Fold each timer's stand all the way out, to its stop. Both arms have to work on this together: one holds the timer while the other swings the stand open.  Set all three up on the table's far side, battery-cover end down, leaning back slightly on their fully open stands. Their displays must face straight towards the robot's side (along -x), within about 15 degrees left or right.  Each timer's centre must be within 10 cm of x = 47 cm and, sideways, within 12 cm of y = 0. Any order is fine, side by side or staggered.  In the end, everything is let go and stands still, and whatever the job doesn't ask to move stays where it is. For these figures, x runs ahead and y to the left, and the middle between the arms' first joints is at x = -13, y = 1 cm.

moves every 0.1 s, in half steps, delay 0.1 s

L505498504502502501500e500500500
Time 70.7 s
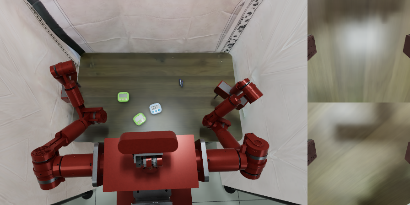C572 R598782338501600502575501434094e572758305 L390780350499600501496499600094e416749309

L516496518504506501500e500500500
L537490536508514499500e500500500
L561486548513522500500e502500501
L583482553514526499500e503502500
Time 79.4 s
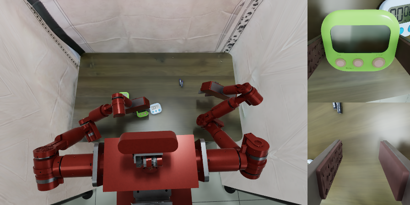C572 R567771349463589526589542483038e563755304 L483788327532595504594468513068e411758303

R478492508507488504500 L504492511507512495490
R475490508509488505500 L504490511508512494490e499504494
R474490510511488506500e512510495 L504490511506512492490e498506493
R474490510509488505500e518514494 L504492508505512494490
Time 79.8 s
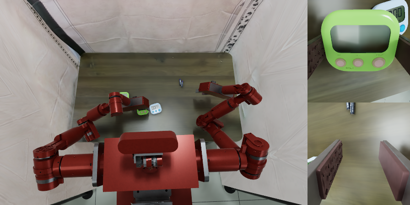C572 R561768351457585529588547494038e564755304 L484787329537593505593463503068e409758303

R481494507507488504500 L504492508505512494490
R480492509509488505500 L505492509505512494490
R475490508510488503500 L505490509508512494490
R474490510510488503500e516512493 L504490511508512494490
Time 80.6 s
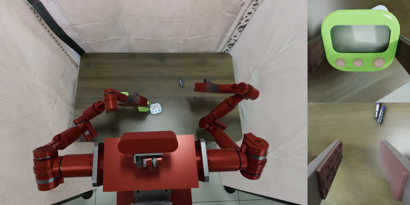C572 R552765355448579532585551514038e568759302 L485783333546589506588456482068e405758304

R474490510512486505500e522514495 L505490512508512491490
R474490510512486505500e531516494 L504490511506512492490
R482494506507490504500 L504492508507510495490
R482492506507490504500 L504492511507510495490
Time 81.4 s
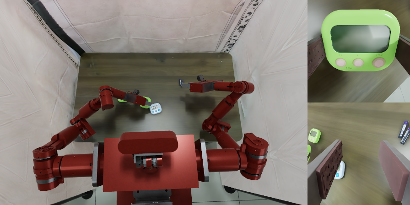C572 R542761358437570533577552538038e572761300 L488779338557582506577450461068e400757304

R482494506509490502500 L502492510507508495490
R478490508510488503500e518508497 L504490511509512492490
R475490508512488505500e521508497 L504488514509514492490
R477492509512488505500 L504490514509514492490
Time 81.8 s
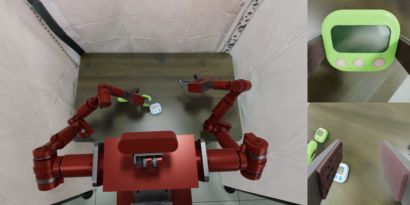C572 R537759360432566533572551548038e573762300 L489777340561579506571449452068e398757305

R483494504506492502500 L502494510505508494490
R483494504509490502500 L502494510505506494490
R478490508512488505500 L504490514509512492490
R475490508512486505500e514504499 L504488514510514490490
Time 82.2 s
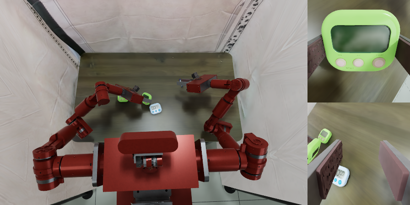C572 R533757361428562532567549556038e574763299 L489775342566575505564448443068e396756305

R475490508512486505500e517504501 L504488514510512490490
R477490509513486506500 L504488517510512490490
R475490508513486506500 L504488517510512490490
R474490507513486506500 L504488517510512490490
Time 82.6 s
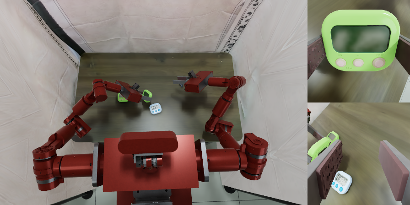C572 R528755363423556529558545568038e575763299 L490772346572570504554449433068e393756305

R475490508512488505500 L504490514510512490490
R475490508512488505500 L504490514510512490490
R475490508513486506500e512502502 L504488517512512489490
R475490508515486507500e516502503 L503486518513512487490
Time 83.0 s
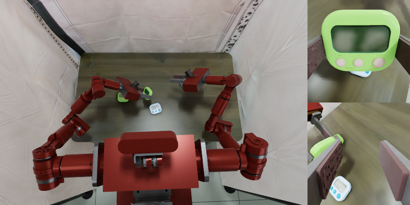C572 R522753364417550526549540577038e575763299 L491770349577564503543451424068e391755306

R481492507512488505500 L501490514510510490490
R478492505511488506500 L503490515510508490490
R475490505514486509500 L504488517513510487490
R474488507515484507500 L504486517514512486490
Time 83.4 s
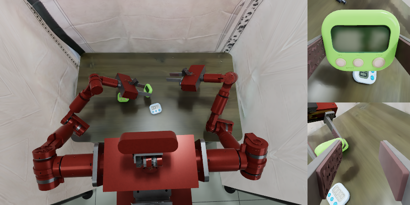C572 R518752366413544523539534585038e576763300 L492768352582557503533456417068e390755305

R482492506511488506500 L503490513508508491490
R481492505511490506500 L501490514510508490490
R476490504514486509500 L503488518516510487490
R474490507515484510500e509496508 L505486519516510484490
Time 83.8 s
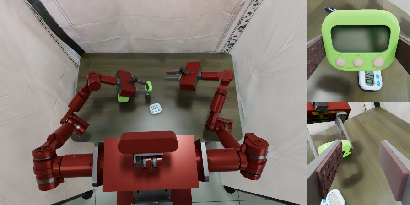C572 R513750367409537518529528592038e576762301 L493766356587550501523462411068e390755305

R485494506509490508500e513500506 L504490511508506491490
R486494504511490506500 L501490511509506489490
R479492503515486510500 L503488515514508486490
R479490503514486511500 L502488517514506486490
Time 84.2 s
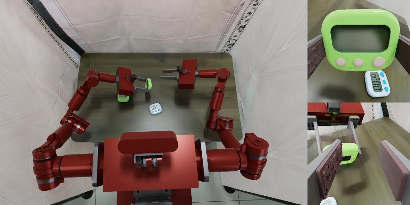C572 R509748368405530512518520596038e577761302 L493763359591542501515469406068e390755305

R487494503508492506500 L502492510510504490490
R487494503508492506500 L502492510509504489490
R483494502512490510500 L503490513513504487490
R483494502511490512500 L501490514513504487490
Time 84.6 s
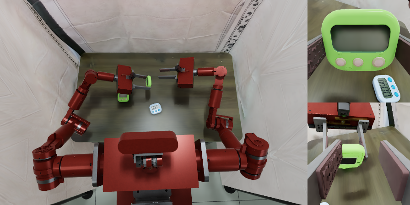C572 R505747368403523507510513599038e576760304 L493761361594534501509476403068e390756305

R486494501508490509500 L501490511510504488490
R492496501506494505500 L501494506506502492490
R492496501506494505500 L501494506506502492490
R489496501506492508500e509496508 L501492508509502492490
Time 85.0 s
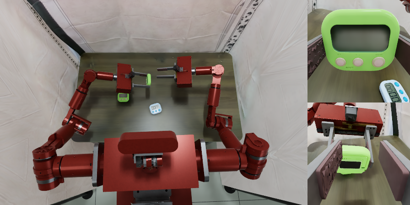C572 R503747368402518502504508600038e576759305 L493760363596527501505483402068e392756304

R490496500508492509500e509498508 L502492510509500492490
R492498501508494506500 L502494507509500492490
R492498501505494507500 L501496506506502492490
R494496501505494507500 L501494506506502492490
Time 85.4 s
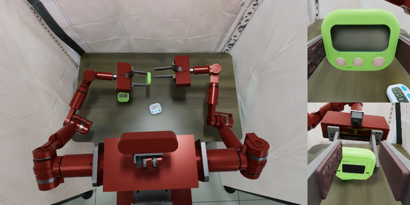C572 R501746368401512498498503600038e576758307 L493759365598521502504489401068e393757303

R496498499505496504500 L501494506505500494490
R494498501 L501496506504500495490
R494498501 L502496504504500495490
R494498501 L500496503504500495490
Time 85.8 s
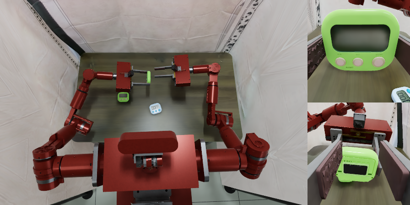C572 R500745368401510496496501600038e576757307 L494757366598517502503492400068e394757303

R496500499 L500496503504500495490
R496500499 L500498503505500497490
R494498501 L502498504505498497490
R494498501 L502496504504498495490
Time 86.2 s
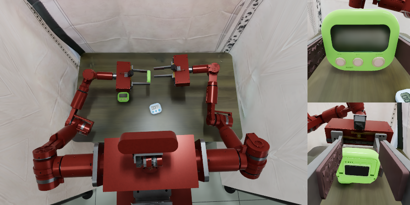C572 R499745368401510496496501600038e576757307 L494757367599515503504495400068e395758303

R496500499502500501500e508502499 L500496503
R496500499e510504500 L500496503504500495490
R496500499 L500496503504500495490
R496498502 L500496503504500495490
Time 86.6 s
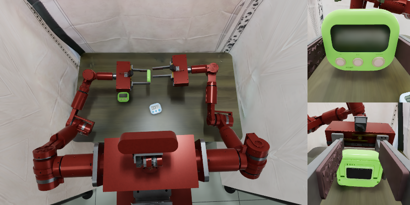C572 R498745368401510496496500600038e576758307 L494756368599511504504498400068e396758302

R494498501 L502496504
R496500499 L500498503503500497490
hold
hold
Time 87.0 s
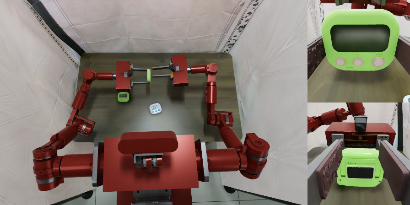C572 R498745368401510496496500600038e576758307 L494756368600509504504500400068e396758302

hold
hold
R490506500
R482510500
R483508502
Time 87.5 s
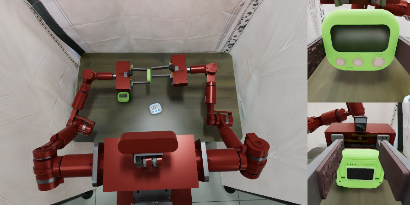C572 R496745368400509496496500600038e576758307 L494756368600509504504500400068e396758302

R486506501
R487506500
R493510499
R500514500
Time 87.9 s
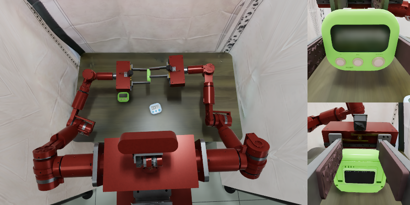C572 R493746369400509496496500600038e574757307 L494756368599509504504500400068e396758302

R503514500
R504512501
R506508499
R506506499
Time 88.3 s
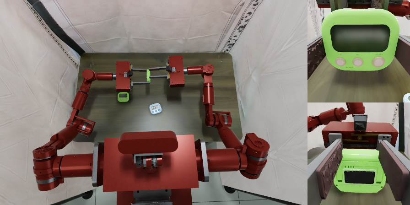C572 R494748368400508496496499600038e575758307 L493757368599509504504499400068e396759302

R507504501e516502503
R510502500e516502503
R510502500
R507498501
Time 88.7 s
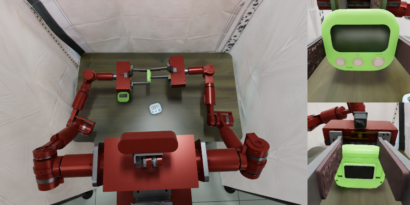C572 R495748368400509496496500600038e577758307 L494757368599509504504500400068e396759302

R506498499
R502488501
R499478502
R497480500
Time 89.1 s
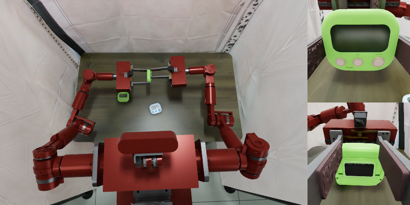C572 R496747368401509496496500600038e577758307 L494756368600509504504500400068e396759302

R498490499
hold
hold
hold
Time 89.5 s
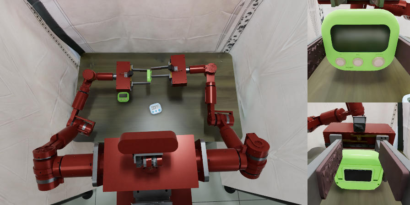C572 R496745369401509497497500600038e577758307 L494756368600509504504500400068e396759302

R494506498
R487512494
R491520495
R498524499
R507518501
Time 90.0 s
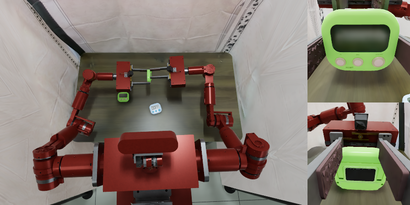C572 R494748368400509496496500600038e577759306 L494757368599510504504500400068e396759302

R513510500
R517510501
R520514501
R520520501
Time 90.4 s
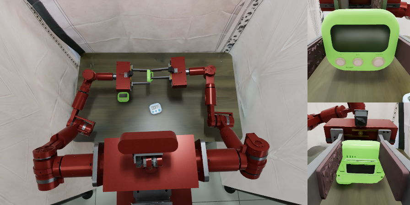C572 R497751368400509496496500600038e578759306 L494756368600509504504500400068e396759302

R517522501
R510524500
R504526498
R503516500
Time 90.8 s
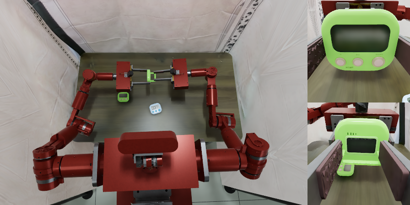C572 R499756368401510496496500600038e580760305 L494756368600509504504500400068e396759302

R499512502
R496512499
R497510500
R497508500
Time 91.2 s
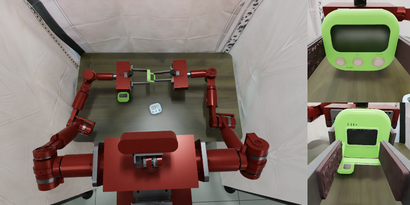C572 R499758368400509496496500600038e580760305 L494757368599509504504500400068e396759302

R504494501
R512482502
R513478500
R517480501
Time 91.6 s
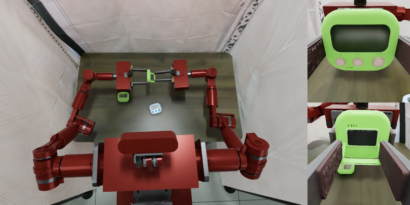C572 R500756368401509496496500600038e580760305 L494756368600509504504500400068e396759302

R522480502
R523482501
R517486501
R507494501
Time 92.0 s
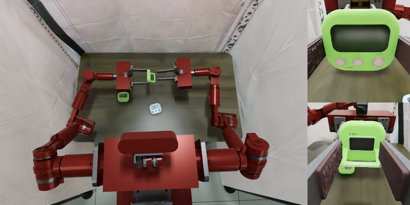C572 R505753368401510496496500600038e582760306 L494756368600509504504500400068e396759302

hold
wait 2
L495508509497492503490
L490514518496482507490
L489518519495480509490
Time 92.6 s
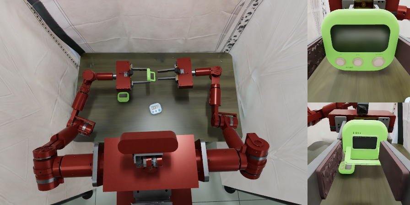C572 R505752368401510496496500600038e582760306 L493756370599511510511498401068e396760300

L493514512498488506490
L491512514497486503490
L489514519496482505490
L486518520496480507490
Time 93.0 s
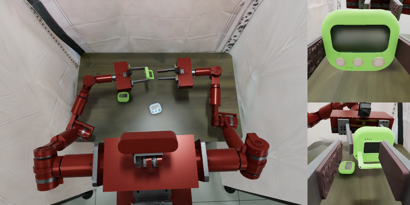C572 R505752368401510496496500600038e582760306 L491759374596515522522496403068e395763296

L490512515498486506490
L490514515496486505490
L489516519496482505490
L488516521498482506490
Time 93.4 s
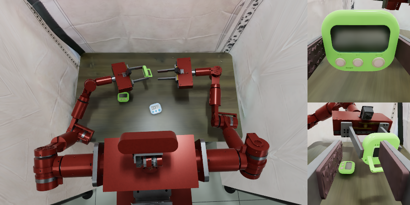C572 R505752368401510496496500600038e582760306 L488763378592520533535494406068e395765292

L489512517498486506490
L489512517496484505490
L486514520496482505490
L486516520496482505490
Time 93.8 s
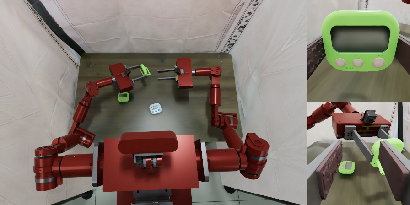C572 R505752368401510496496500600038e582760306 L485765382587525544546493412068e397768288

L490512518497484503490
L490512518499484504490
L486514520498482506490
L486514520496482505490
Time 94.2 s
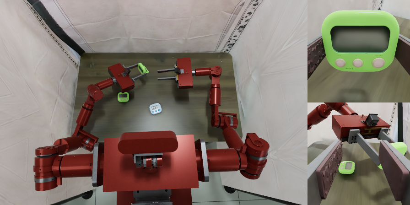C572 R505752368401510496496500600038e582760306 L482768386579528554558493419068e401770285

L490512518497484503490e509504489
L490512518497484503490e508504491
L487514518497482503490
L486516520497480503490
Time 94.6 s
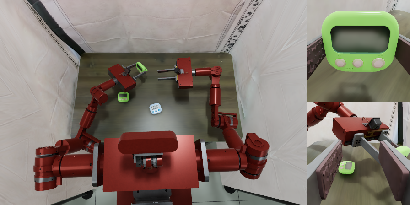C572 R505752368401510496496500600038e582760306 L480771390571532562567493426068e405771282

L489512517497484503490
L489512517497484503490e507502495
L489514519499482504490e505502494
L486518520499482504490
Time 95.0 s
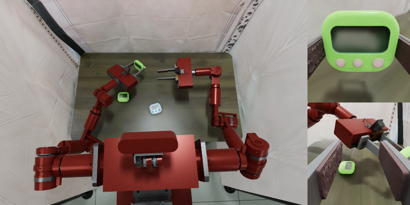C572 R505752368401510496496500600038e582760306 L477774394561534571577494437068e411772279

L490512515499486502490
L491512514497484503490
L489514517497478503490e519500493
L489516519497478503490e514500493
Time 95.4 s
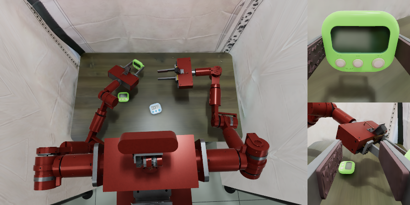C572 R505752368401510496496500600038e582760306 L475776398551536578585492448068e418772277

L491512514501488506490
L493512512500486503490
L489518514500478503490e531496487
L490520515499476502490e532494490
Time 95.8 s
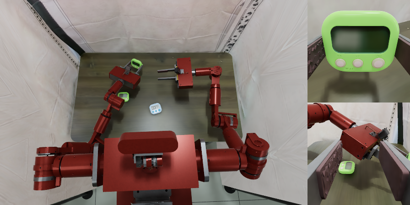C572 R505752368401510496496500600038e582760306 L473780401539538584592494461068e423771275

L489520517499476504490
L491518514499476504490
L493518512499478504490e500498510
L494518511502480504490e490498515
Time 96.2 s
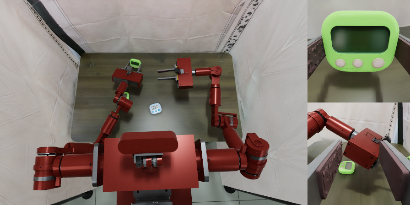C572 R505752368401510496496500600038e582760306 L471785404523540589597495477068e429769274

L492516509503482505490
L494516508502482504490
L496512505500484503490e495494522
L497510503500486503490e491494524
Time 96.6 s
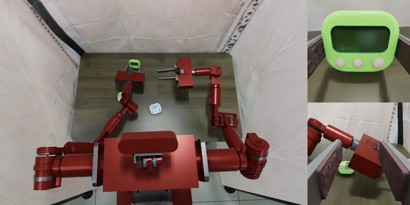C572 R505752368401510496496500600038e582760306 L470788405510539591600497490068e429768277

L496510505500488503490
L497510503500488503490
L499510502502488501490
L499508502503490503490e488494527
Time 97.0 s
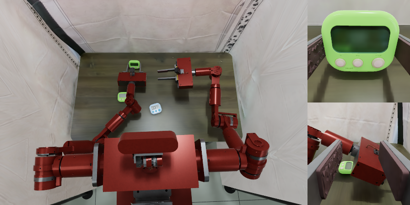C572 R505752368401510496496500600038e582760306 L468791406500539592600499500068e428767281

L499506502500492503490e484494528
L497504503500494503490
L499504502
L500506500
